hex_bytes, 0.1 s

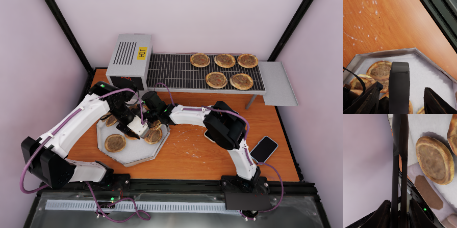R -210 721 374, -88 44 -18, 47 86 -19, 16. L -133 652 313, 40 90 -16, -57 11 -81, 44. Camera 851, -1 85 52, 100 2 0

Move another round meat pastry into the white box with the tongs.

7FD8067FF800800800E0B8008008007F67F77FE832
